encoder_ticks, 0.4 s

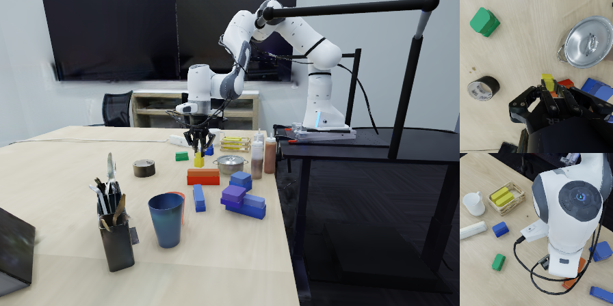R joints 5 50 30 -103 -39 145 -19, 528 366 101, 2 3 -100, -97 24 -1, 26. Camera 282 1336 430, 12 -94 -31, -99 -12 0
2107,2619,2388,873,1602,3702,1832,26

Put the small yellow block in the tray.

1964,2369,2409,571,1693,3773,1999,0
